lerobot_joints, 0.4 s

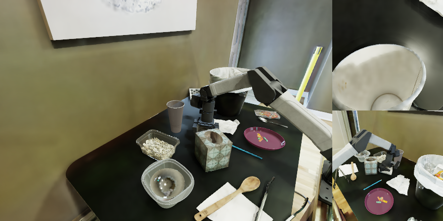R joints -5 151 122 -66 -7 58, 457 18 39, -6 13 -99, -89 -45 -1, 74. Camera 138 604 546, 62 -63 -46, -72 -69 -3
{"j1.pos": -5.0, "j2.pos": 150.7, "j3.pos": 122.4, "j4.pos": -65.8, "j5.pos": -7.2, "j6.pos": 57.7, "grip.pos": 100}

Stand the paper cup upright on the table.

{"j1.pos": -5.1, "j2.pos": 150.7, "j3.pos": 122.4, "j4.pos": -65.8, "j5.pos": -7.2, "j6.pos": 57.7, "grip.pos": 86}
